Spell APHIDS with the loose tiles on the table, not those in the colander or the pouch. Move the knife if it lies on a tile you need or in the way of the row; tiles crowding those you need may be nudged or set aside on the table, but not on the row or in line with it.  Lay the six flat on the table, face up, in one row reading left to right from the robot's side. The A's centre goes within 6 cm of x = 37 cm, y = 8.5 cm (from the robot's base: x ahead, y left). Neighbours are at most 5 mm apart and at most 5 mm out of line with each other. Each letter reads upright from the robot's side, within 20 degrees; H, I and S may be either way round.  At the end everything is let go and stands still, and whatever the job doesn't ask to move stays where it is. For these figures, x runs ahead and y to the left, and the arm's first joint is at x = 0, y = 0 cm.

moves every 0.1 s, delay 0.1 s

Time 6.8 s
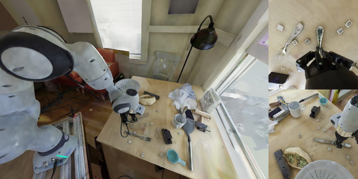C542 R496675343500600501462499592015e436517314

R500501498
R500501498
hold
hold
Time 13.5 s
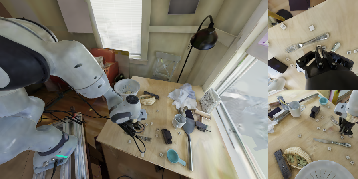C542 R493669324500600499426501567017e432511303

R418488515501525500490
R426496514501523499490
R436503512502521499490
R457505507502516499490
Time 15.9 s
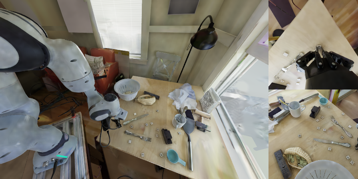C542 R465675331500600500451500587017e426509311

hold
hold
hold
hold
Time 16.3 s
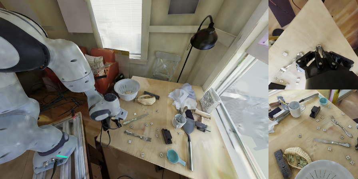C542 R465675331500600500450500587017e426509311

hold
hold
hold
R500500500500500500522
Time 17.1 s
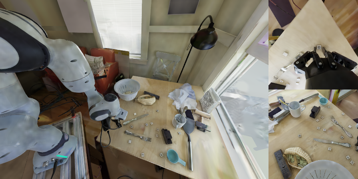C542 R465674331500600500450500587040e425508310

R514463489
R525466479499502501500
R534474471
R545483463499503501500
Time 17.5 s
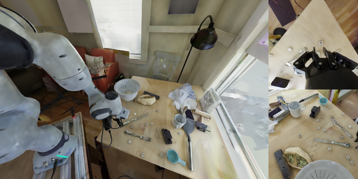C542 R472667328501600501452500588039e423505306

R553491457499504502500
R562495453499505502500
R569499450499505503500
R574502449499505503500
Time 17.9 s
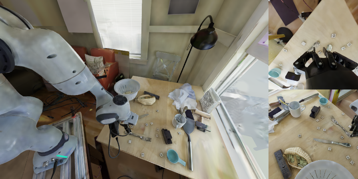C542 R489664315503600501456500590039e426506300

R578505449499505503500
R579506449499505503500
R579507450499505503500
R576507453499505504500
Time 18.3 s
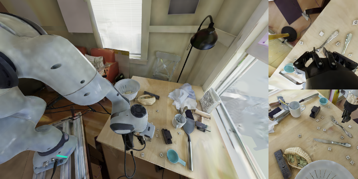C542 R512663299503600501461500592039e435512295

R573506456499505504500
R566507462499504503500
R560509466499504503500
R548515473499503503500
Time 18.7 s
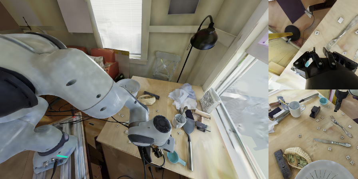C542 R530664287503600501465500594039e444519291

R539520478499502503500
R526521486499501503500
R517519491499501503500
R509515496499500503500
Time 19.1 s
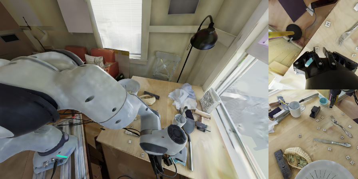C542 R541670280503600500468500595039e451527289

R504511499500500503500
R501508499
R500506499
R500505499
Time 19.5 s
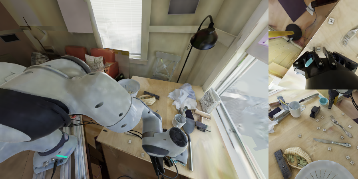C542 R542673280502600501468500595039e453531288

R500504500
R500503500
R500503501
R500502501
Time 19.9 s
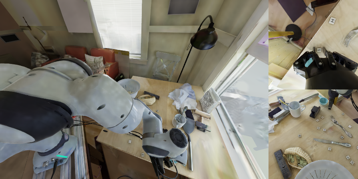C542 R542674280501600501468500595039e454532288

R500502501
hold
hold
hold
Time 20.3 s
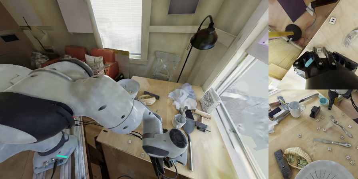C542 R542675280501600501468500595039e454532288

hold
hold
hold
hold
hold
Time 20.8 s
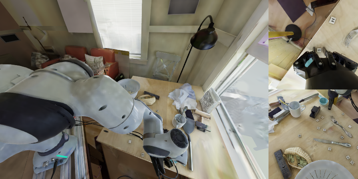C542 R542675280500600501468499595039e455533288

hold
hold
hold
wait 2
R499499498499500500461
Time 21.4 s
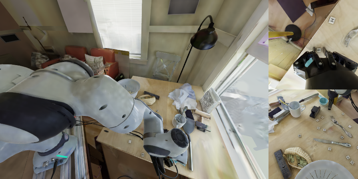C542 R542675280500600501468499595039e455533289

R500499498499500500461
R499499499499500500463
R499500501500500500473
R498500501500500500483
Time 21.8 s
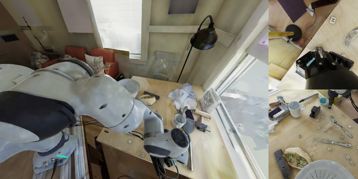C542 R543675280500600500468500595017e454532289

R498500501500500500484
R497492501500500500484
R497484502
R489474507500494500490
R481464513500488500490
R465467522500478500490
R450474530500471500490
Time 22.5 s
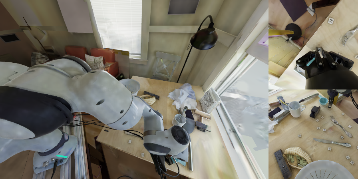C542 R541670283500600500459500591017e452529290

R434482539500462500490
R426488545500455499490
R418490551500449498490
R414489555500444497490
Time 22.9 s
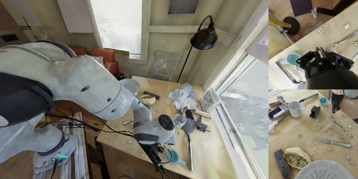C542 R524668296497600501427497568017e445520292

R411488557500442496490
R410486558501440496490
R413485555501442496490
R416485552502444496490
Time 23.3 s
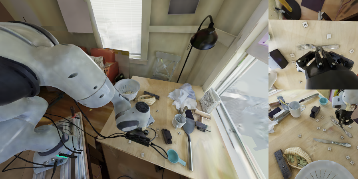C542 R500669314496600499401496516017e436512295

R426486546502449496490
R433488542502453496490
R447493534502461496490
R457497528502468496490
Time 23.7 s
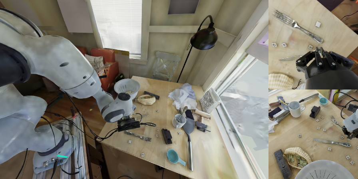C542 R479668328496600498405496469017e430508299

R472499519502478496490
R483499512503485496490
R493497506503491497490
R498496502503495497490
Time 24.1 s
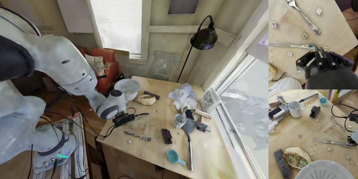C542 R471670333497600498412496453017e428507301

R500496501502497497490
R501495502502498497490
R501495502502498497490
R500495502503497497490
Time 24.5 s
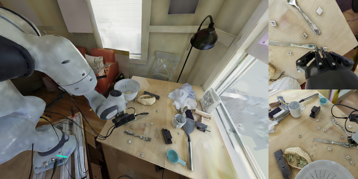C542 R472670333497600498412496452017e428507301

R500496502502498497490
R499496500
R499496498
R500496499
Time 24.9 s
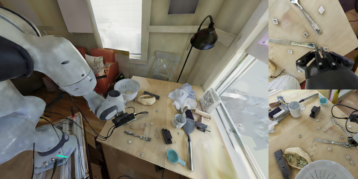C542 R471669334499600500414499449017e427507301

R500497500
hold
hold
hold
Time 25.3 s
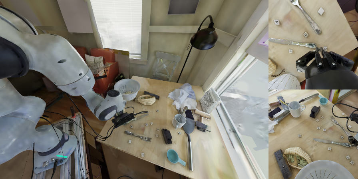C542 R472668333500600500414500449017e426506301

hold
hold
R497506496
R494511491
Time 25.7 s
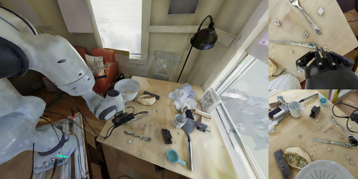C542 R471668333500600500413500450017e426506301

R492511487
R491509486
R491507486
R491505487
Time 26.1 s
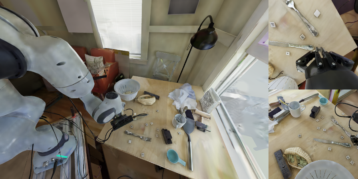C542 R469670329500600499413500450017e427506300

R491508486
R491510486
R494511490
R496512496
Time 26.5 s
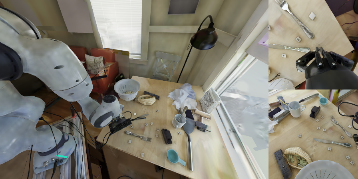C542 R466671324500600499413500450017e427507300

R499511501
R500511503
R500510504
R501509504
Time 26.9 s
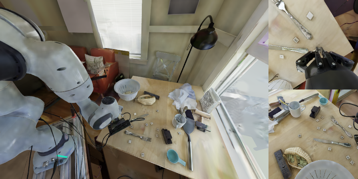C542 R465673324500600500413500450017e428507301

R502508504
R502508503
R503507503
R503507502
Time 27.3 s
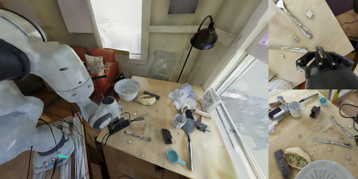C542 R465673325500600500413500450017e428508302

R504507502
R504506501
R504506501
R504506501
R504505502
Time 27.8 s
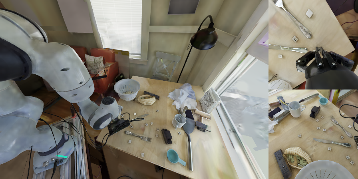C542 R465674325500600500413500450017e429508302

R503503501
R502502501
hold
hold
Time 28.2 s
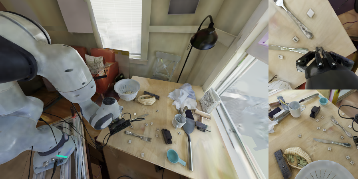C542 R465675325500600500413500450017e430509303

hold
hold
R500500500500500500514
R500500500500500500512
R501492500500500500512
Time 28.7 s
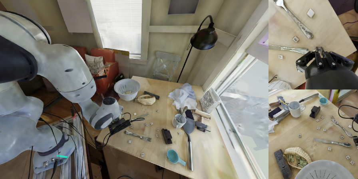C542 R466675325500600500413500450024e430509302

R502483499500501500505
R512472497500503500500
R522462494500505500500
R540465487499508500500
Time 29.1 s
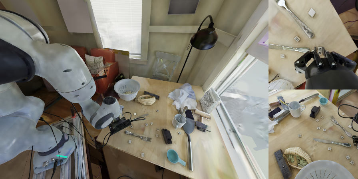C542 R468672327500600502412501453029e429508300

R553471483498511500500
R566481480498514501500
R575489482498516502500
R585495484499518503500
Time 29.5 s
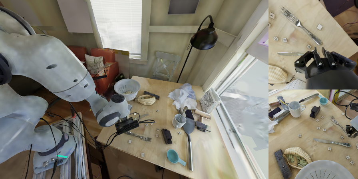C542 R484666322502600500407502464029e428507295

R591500486500519503500
R593503487501520504500
R593505487501521504500
R587506489501520504500
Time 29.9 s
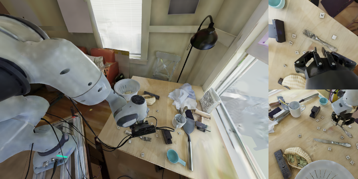C542 R514664315503600499401503484029e438514293

R581507491502519503500
R566513495502516503500
R555519497502514503500
R536520500502510504500
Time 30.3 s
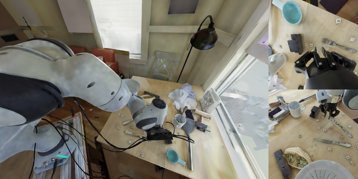C542 R536667311503600498400503500029e448525292

R522518502502507504500
R511510504502504503500
R504501505502503503500
R501495505502502503500
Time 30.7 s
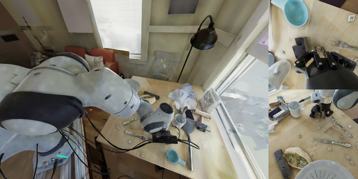C542 R542674310502600499400502505029e454532292

R499491505501502503500
R498491505501502503500
R497491505501502503500
R497492504
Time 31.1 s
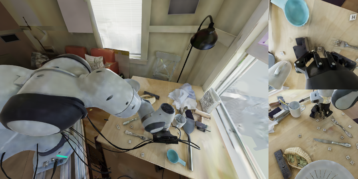C542 R542674310501600499400501506029e454533292

R497493503
R496494501
R497496500
R497497500
